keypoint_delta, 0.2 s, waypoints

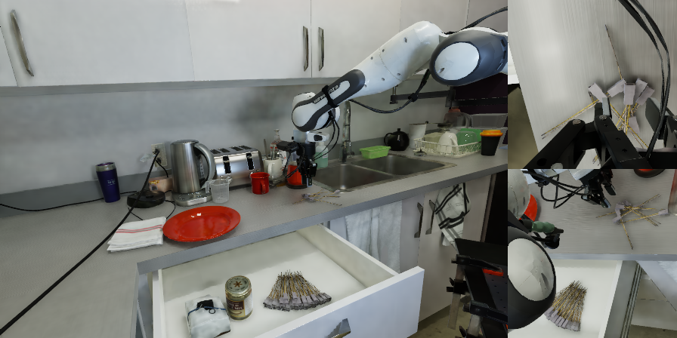R 194 308 944, 1 100 -2, -27 2 96, 40. Camera 383, -2 24 97, 100 7 0

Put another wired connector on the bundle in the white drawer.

R493530505495501508498499499
